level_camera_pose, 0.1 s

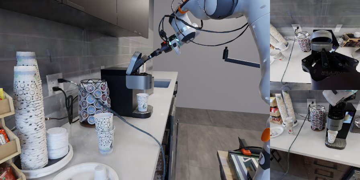R 85 35 1146, -83 51 20, 24 1 97, 0. Camera 438, 0 21 98, 100 0 0
R521509537417551520524501597000

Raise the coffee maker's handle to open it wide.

R519504537416549522525499597000
